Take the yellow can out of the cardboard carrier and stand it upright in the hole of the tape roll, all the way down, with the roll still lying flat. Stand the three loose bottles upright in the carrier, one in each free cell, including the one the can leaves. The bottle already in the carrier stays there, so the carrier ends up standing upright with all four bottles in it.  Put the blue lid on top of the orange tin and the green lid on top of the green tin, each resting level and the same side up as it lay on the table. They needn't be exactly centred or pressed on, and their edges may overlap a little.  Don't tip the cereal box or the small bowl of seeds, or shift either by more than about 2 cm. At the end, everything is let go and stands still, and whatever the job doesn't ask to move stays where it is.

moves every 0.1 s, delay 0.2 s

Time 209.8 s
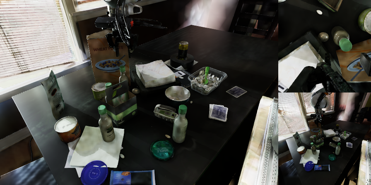C536 R480580431501600500404501527056e566470358

R494501500
R496497499
R497497499
R498499498
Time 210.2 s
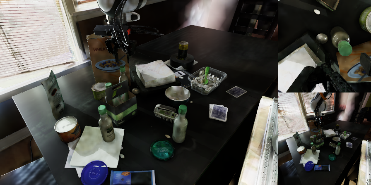C536 R479585432502600500404502529056e563474360

R498500498
R499500497
R500500497
R501500497
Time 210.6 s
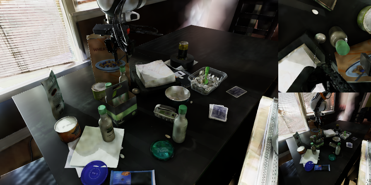C536 R478584432500600500405500530056e563474360

R502500497
R502500497
R502500497
R502499498
R502498498
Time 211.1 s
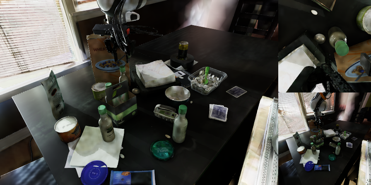C536 R478584432500600500405500530056e563474360

R501498499
R501498499
hold
hold
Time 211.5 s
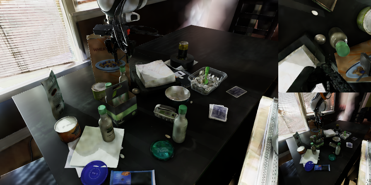C536 R478584431500600500405500530056e563474360

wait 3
R497511500
R495521499
R495528499
R495533501
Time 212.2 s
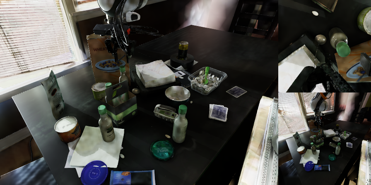C536 R478585431500600500405500530056e563474360

R496534502
R497532503
R496523503
R496514504
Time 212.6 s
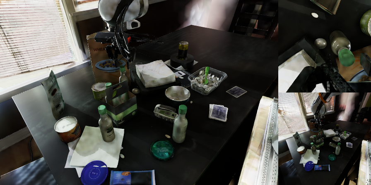C536 R478592430500600500405500530056e562476360

R496508504
R496505504
R496504504500500500460
R496504504500500500460
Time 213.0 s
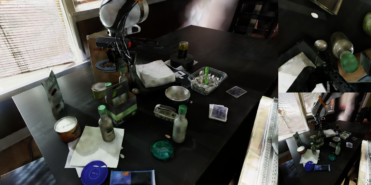C536 R478596429500600500405500530056e560477361

R496504504500500500460
R496503504500500500460
R497502503500500500465
R499501502500500500473
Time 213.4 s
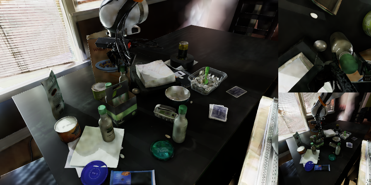C536 R478596430500600500405500530031e560478361

R500501501500500499473
R500501501500500499473
hold
hold
